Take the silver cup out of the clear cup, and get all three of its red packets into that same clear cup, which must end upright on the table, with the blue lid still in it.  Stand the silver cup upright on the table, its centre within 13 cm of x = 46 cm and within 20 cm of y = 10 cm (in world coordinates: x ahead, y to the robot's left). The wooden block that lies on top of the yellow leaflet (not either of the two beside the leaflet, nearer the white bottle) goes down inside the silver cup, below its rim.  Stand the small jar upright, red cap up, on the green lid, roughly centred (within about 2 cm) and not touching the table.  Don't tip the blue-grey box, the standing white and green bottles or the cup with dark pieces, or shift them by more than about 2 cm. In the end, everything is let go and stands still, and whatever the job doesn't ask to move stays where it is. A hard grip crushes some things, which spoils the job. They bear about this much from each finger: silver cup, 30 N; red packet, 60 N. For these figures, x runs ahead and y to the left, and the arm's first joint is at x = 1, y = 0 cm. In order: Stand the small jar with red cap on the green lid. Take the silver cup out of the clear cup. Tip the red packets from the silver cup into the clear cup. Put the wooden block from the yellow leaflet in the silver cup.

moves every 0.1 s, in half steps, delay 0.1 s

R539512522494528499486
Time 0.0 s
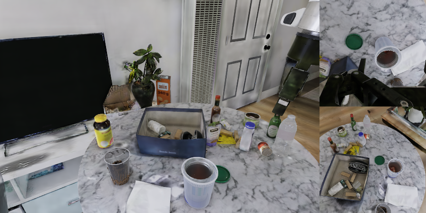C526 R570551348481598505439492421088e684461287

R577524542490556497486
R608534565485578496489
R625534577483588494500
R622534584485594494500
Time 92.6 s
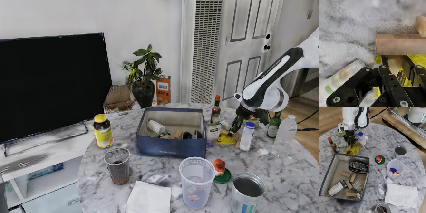C526 R589642454467594510456494410025e651499382

R500502500500500500475
R500502500500500500475
R500502500500500500475
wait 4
R498472500
R498442500
R498402498
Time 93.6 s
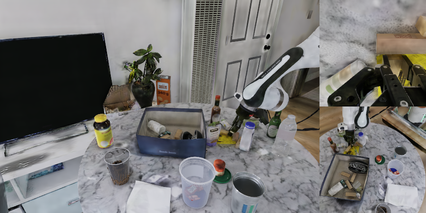C526 R589641455467594510456495410025e651498381

R499370492
R502344482
R505330473
R504326459492500497490
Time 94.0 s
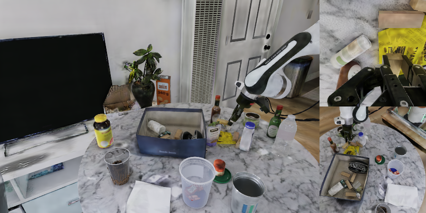C526 R588624457467593512456496410025e652488375

R502328445490502497490
R493348418483508492490
R485368395479512488490e465402379
R475406362470520481490
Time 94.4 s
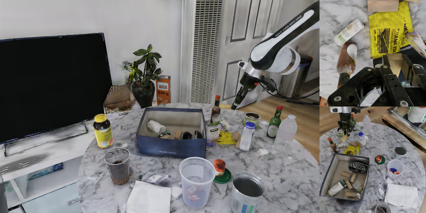C526 R587600452469595508454493411025e652473362

R467432341465524478490
R464458329463528474490
R463476325463528472490
R465488327465528470490
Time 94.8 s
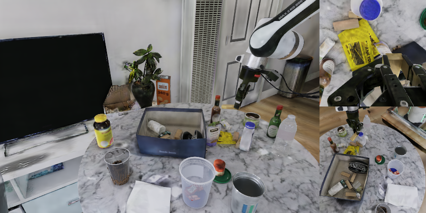C526 R581591426483598491441483421025e645463347

R466496331466528467490
R466500333468528467490
R462502333468528465490
R460502333470526465490
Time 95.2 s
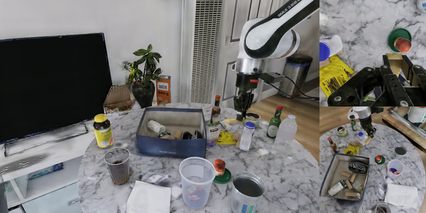C526 R576592400498597475426481435025e641461341

R458504334470526463490
R456506336472526463490
R454510336472524463490
R453514342472524463490
